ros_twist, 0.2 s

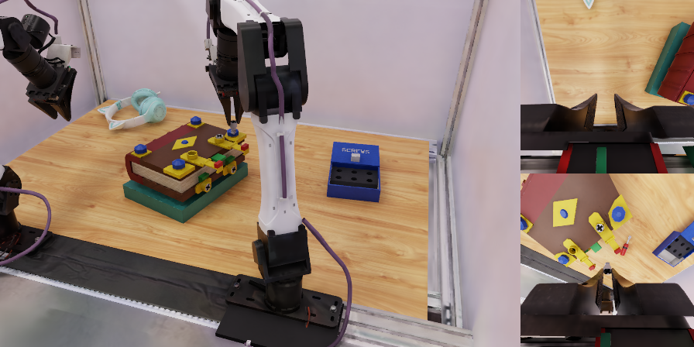R 295 -104 214, 23 17 -96, 59 -81 0, 16. L 263 324 181, 58 -1 -82, -1 -100 0, 35. Camera -556 -440 623, 81 26 -52, 30 -95 0

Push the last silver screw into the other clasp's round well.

right_twist: {linear: {x: -0.072, y: 0.123, z: 0.000}, angular: {x: 0.01, y: 0.01, z: 0.20}}
right_gripper: {position: 0.000}
left_twist: {linear: {x: 0.000, y: 0.000, z: 0.000}, angular: {x: 0.00, y: 0.00, z: 0.00}}
left_gripper: {position: 0.036}
